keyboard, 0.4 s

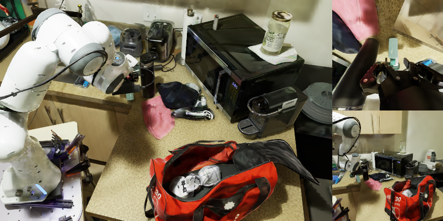R -205 950 1072, -1 86 51, -99 6 -13, 60. Camera 1059, 0 73 68, 100 0 0

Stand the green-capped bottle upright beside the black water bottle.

> a1 f16 w8 x1
